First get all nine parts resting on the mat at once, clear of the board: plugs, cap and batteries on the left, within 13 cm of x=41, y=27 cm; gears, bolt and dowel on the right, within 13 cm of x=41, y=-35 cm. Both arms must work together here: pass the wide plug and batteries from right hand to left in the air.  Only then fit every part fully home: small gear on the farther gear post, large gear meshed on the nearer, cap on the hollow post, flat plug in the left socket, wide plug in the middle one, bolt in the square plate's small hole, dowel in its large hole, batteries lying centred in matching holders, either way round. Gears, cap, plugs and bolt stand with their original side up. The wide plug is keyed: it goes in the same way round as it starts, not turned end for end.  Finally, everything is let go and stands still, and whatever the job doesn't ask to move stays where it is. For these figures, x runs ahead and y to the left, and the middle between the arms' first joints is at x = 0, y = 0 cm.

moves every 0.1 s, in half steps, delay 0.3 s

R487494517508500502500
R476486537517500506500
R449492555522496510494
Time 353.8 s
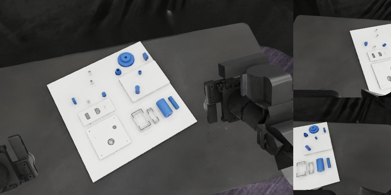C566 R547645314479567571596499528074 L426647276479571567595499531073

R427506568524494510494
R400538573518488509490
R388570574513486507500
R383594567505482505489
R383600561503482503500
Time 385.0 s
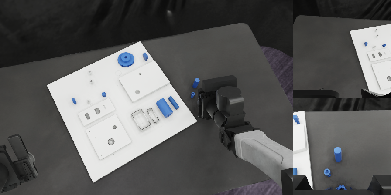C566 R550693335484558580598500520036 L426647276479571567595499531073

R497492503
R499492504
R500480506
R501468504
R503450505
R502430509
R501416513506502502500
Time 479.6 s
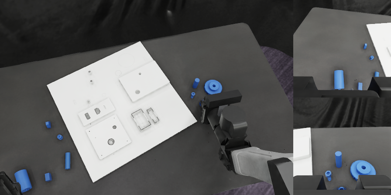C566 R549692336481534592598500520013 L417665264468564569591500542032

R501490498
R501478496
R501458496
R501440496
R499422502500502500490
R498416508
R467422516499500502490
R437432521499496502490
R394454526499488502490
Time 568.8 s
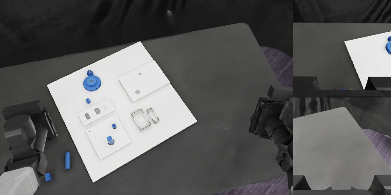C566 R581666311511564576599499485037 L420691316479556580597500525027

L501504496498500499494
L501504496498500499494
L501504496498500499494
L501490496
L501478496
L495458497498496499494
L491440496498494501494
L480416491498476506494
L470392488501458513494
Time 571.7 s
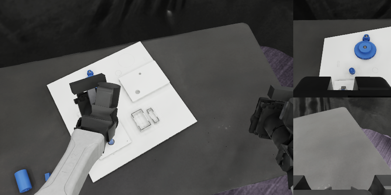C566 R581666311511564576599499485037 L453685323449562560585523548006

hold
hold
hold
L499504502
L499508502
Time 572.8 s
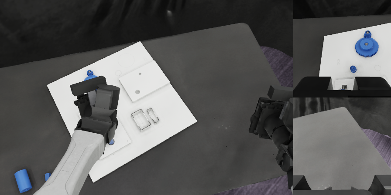C566 R581666311511564576599499485037 L453688323449563559585525547006

L502510501
L504512501
L506512500
L510512501499500498494
L510514501
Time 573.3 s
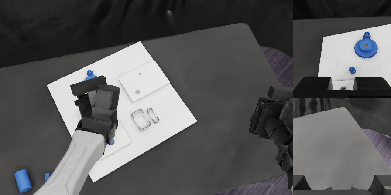C566 R581666311511564576599499485037 L453688323449562560585524547006

L512514501
L510514503
L505516503
L501516502
L501518502
L501518502
L501518502
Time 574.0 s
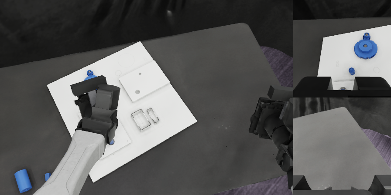C566 R581666311511564576599499485037 L453688324449561561585524548006

L504518501
L504518499
L504516499
L504516499
L504516499
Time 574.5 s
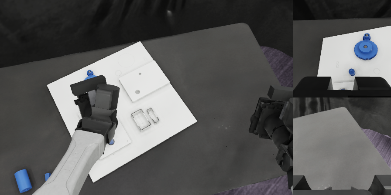C566 R581666311511564576599499485037 L453688324449561561585523548006

L503514497
L505508495
L505508495
L505508495
L505506495
L505506495
L505506495
L505506495
L503506495
L503506495
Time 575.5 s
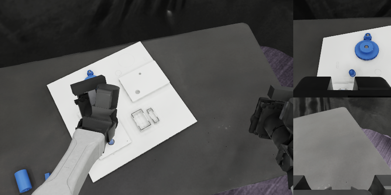C566 R581666311511564576599499485037 L452689325448561560584524548006

L503506495
L503506495
L501506496
L501504496
L501504496
L501504496
L501504496
L501504496
L501504496
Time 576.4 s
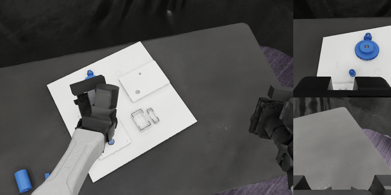C566 R581666311511564576599499485037 L452689325449561560584523549006

L499504496501500498494
L497504495503500495494
L498504493508500492494
L500506492513500489494
L500506492516500488494
L500506492516502486494
L500504492514502485494
L500504492516502486494
L500504492516500488494
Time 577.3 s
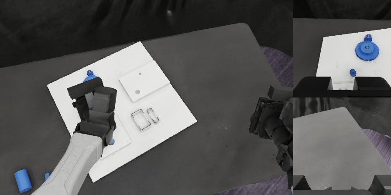C566 R581666311511564576599499485037 L452690324451559564585517550006

L500502492516500488494
L498502491516500488494
L498502491514500487494
L498502491511502490494
L498502491505502495494
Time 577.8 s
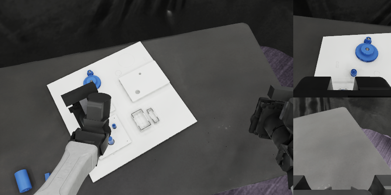C566 R581666311511564576599499485037 L451690324455557569585506552006

L500502494
L500502494
L498502491
L498502493
L498502493
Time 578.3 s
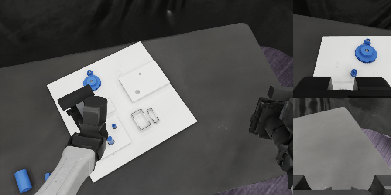C566 R581666311511564576599499485037 L451690324457556571586501551007

L500502492
L498502493
L498502491
L498502491
L498502493
L498502491
L500500494
L501500496
L501500496502500499517
L501500496502500499517
L501500496502500499516
L486486496505496505500
L485486496505494505500
L486486496505494505500
L486486496505494505500
L486486496505496505500
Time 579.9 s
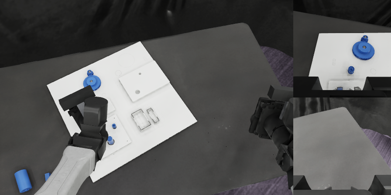C566 R581666311511564576599499485037 L453692324460558571587499549024

L486486496505496505500
L486486496503496505500
L486472496503496505500
L486460496503496505500
L486440496503496505500
L488422497503496505500
L491402496500500506500
L492382498502504507500
L487362488515512506500
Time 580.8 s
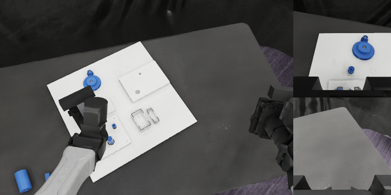C566 R581666311511564576599499485037 L453692323460559571587500549024

L480342480530522506500
L460354448537526508500
L445380424539530508500
L439418401532532510500
L441440394528534511500
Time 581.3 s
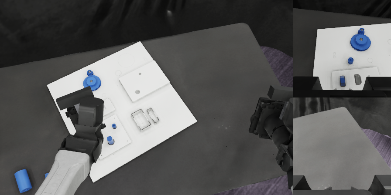C566 R581666311511564576599499485037 L453685313470565570592500539024

L443448392526532511504
L443448394528532511500
L435440417534520513505
L426434433537508516500
L430444467532492519500
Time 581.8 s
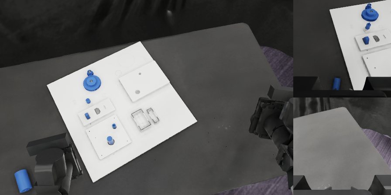C566 R581666311511564576599499485037 L442690280486569571597497523027

L434460485526482519500
L451462506522484520500
L460454519524488521500
L461438531527490522500
L460432535527490522500
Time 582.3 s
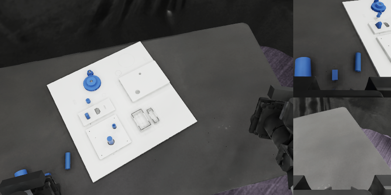C566 R581666311511564576599499485037 L435693265486567572597494525028

L460434535527490522500
L460434535527490522500
L462438534526492521500
L468450527520492518500
L477466519513494512500
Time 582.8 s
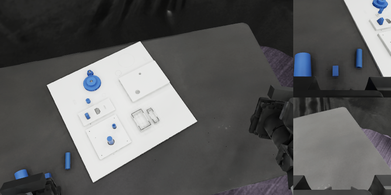C566 R581666311511564576599499485037 L434691266485565574597494525028

L486478513506496508500
L494486509
L498490506
L501494504
L503498503
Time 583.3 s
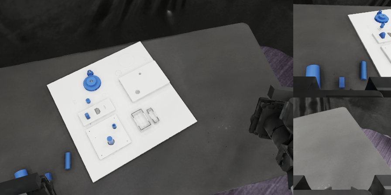C566 R581666311511564576599499485037 L430685269476557579596500529028

L504500501
L504500501
L504502499
L505504497
L503506497
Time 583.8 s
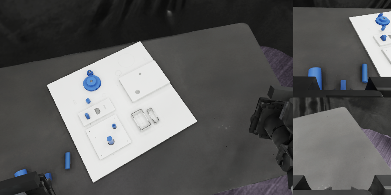C566 R581666311511564576599499485037 L429684270476556579596500529028

L503506497
L503506497
L505504497
L498502514504500499500
L492498531510500501500
L490508539510500501500
L491516541508500500500
L494508531506500502500
L496508524
L496508515506500502500
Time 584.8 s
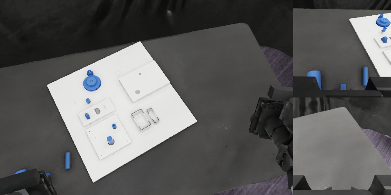C566 R581666311511564576599499485037 L428687273476556580596500529028

L499514512502500499500
L500516506
L502520501
L502522499497500497500
L503528495
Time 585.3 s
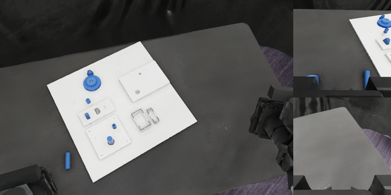C566 R581666311511564576599499485037 L428688275476554580596500529028

L504534491493500496500
L504530491494500498500
L504526491
L504522491
L504522491
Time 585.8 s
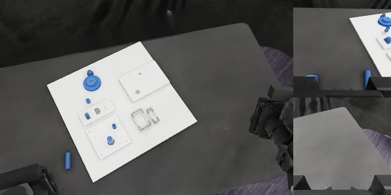C566 R581666311511564576599499485037 L428689275476555580596500529028

L504524491
L506524491
L507522489
L506516491
L503506497
hold
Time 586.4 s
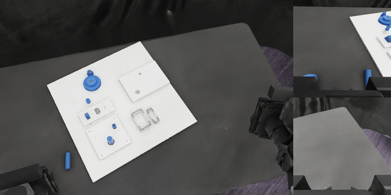C566 R581666311511564576599499485037 L428691274476556579596500529028

hold
hold
L501502498499500498478
L501502498499500498478
L501502498498498499489
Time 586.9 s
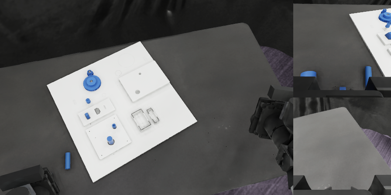C566 R581666311511564576599499485037 L428692274476556579596500529022

hold
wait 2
L501490498
L501478498
L497460497
L495442497500496500491
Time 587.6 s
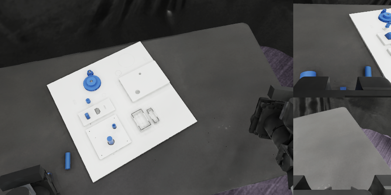C566 R581666311511564576599499485037 L428692274476556579596500529009

L482420499501486502491
L469410500503474505491
L479418526499462510491
L496430548496454514491
L531452580494460515491
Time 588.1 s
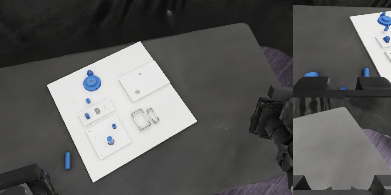C566 R581666311511564576599499485037 L427682275471556578594500534009

L543474598492462514491
L553484605490468514491
L556482610492472514491
L559476615494474515491
L562476613494476515491
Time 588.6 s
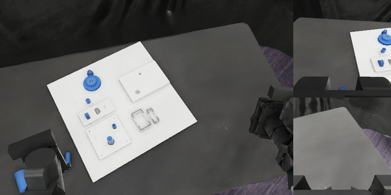C566 R581666311511564576599499485037 L439676296458556571589510545009

L564484610488480513491
L566492602484484512491
L551516575485492511491
L537540549486498507491
L513558514486500507491
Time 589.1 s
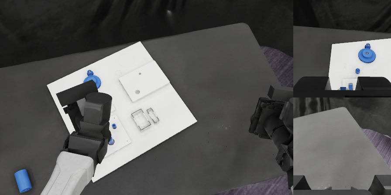C566 R581666311511564576599499485037 L456673323450555567585515551009

L500560506491500504491
L493546494491500504491
L491538485490500506491
L492528490493500504491
L493522494495500503491
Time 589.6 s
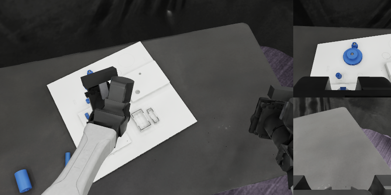C566 R581666311511564576599499485037 L461683328449559563585521549009

L496514499
L496512499
L496512499
L496512499
L496510501
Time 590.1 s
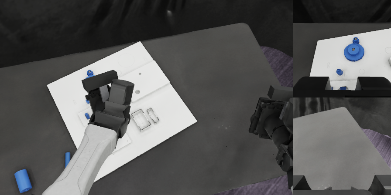C566 R581666311511564576599499485037 L461685327449560562585523548009

L498506501
hold
L498498501
L498496501
L498496501
hold
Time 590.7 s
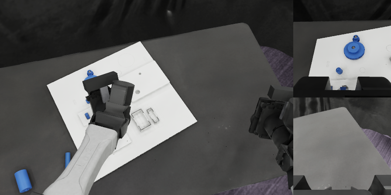C566 R581666311511564576599499485037 L461687327449560561585523548009

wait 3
L499502502
L499506502
L499508502
L502512501
L501514498
L501518498
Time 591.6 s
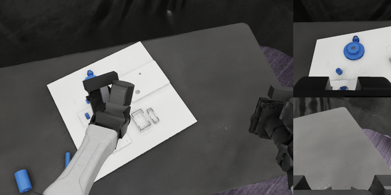C566 R581666311511564576599499485037 L461687327449559562585523548009

L499518498
L501518498
L500514500
L501512502
L503512503
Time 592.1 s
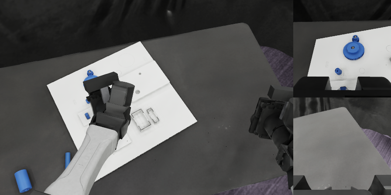C566 R581666311511564576599499485037 L460688327448559562584523548009

L507514504
L507514504
L505516505
L507514504
L507514504
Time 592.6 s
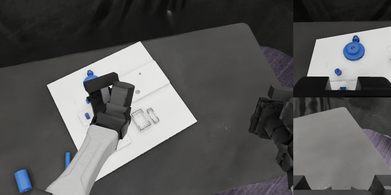C566 R581666311511564576599499485037 L460689328447558562584523549009

L508514502
L508514502
L508514502
L506514500
L506502502
L506502502
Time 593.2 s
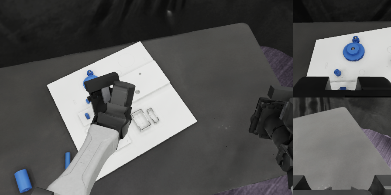C566 R581666310511564576599499485037 L460690328447558562584524549009

L506502502
L506502502
L504502501
hold
hold
